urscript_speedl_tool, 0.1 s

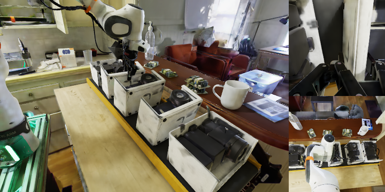R -82 324 802, -14 97 18, -47 -22 85, 40. Camera 496, 2 49 87, 100 -3 0

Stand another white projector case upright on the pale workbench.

speedl(in_tool([0.000, 0.000, 0.000, 0.00, 0.00, 0.00]), a=5)
rq_move(139)
